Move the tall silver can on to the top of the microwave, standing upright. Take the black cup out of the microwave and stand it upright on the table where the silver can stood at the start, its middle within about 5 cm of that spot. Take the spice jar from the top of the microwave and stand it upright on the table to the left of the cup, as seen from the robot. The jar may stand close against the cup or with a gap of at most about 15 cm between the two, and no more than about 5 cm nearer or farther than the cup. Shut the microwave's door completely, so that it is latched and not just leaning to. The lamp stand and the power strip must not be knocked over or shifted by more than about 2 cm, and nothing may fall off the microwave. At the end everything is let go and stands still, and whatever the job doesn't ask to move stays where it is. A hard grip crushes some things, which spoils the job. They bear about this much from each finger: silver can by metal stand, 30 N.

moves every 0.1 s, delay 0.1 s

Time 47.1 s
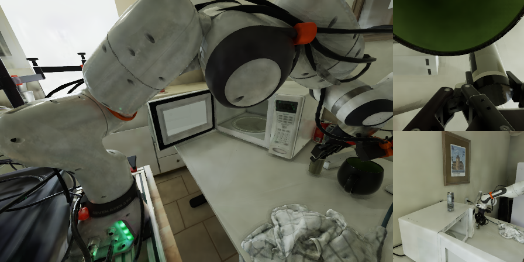C525 R613604376487592538403497474045e514499319

R516503503501500497490
R515502503
R514502504
R514503503
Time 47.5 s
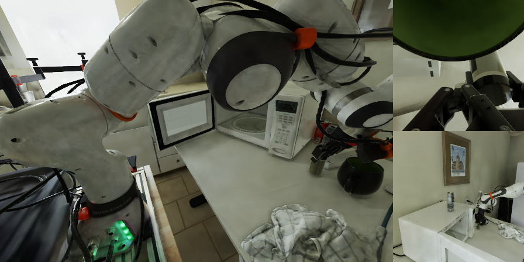C525 R614604376488591539403498474045e515501320

R513503503
R511502501
R507501499
R505501498
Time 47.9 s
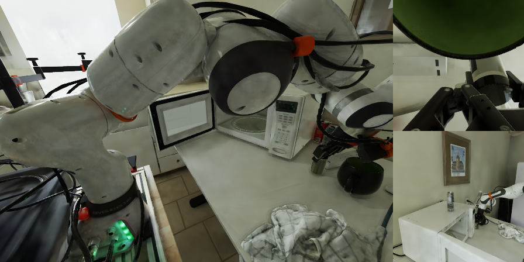C525 R617604377489591539403500474045e515503321

R502501498
hold
hold
hold
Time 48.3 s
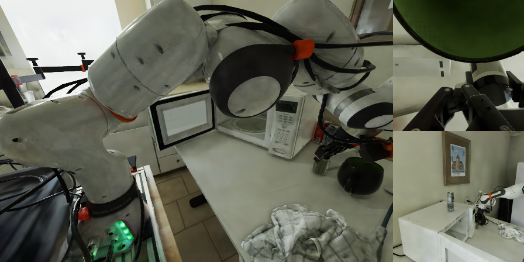C525 R618604377490591539403501474045e516503321

hold
R499500500500499500520
R499500500500499500520
R499500500500500500520
R499500500500500501513
